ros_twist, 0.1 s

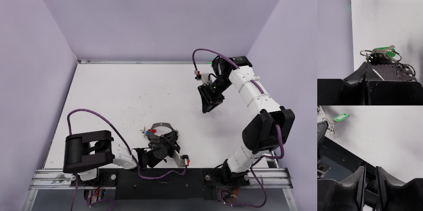R 266 -208 199, -5 35 -94, 43 -84 -34, 15. L 186 -65 97, 63 -72 -29, -38 4 -92, 1. Camera -110 11 854, 52 0 -86, 0 -100 0

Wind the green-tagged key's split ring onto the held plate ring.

right_twist: {linear: {x: 0.006, y: -0.028, z: 0.002}, angular: {x: 0.04, y: -0.06, z: -0.04}}
right_gripper: {position: 0.015}
left_twist: {linear: {x: 0.000, y: 0.000, z: 0.000}, angular: {x: 0.00, y: 0.00, z: 0.00}}
left_gripper: {position: 0.000}
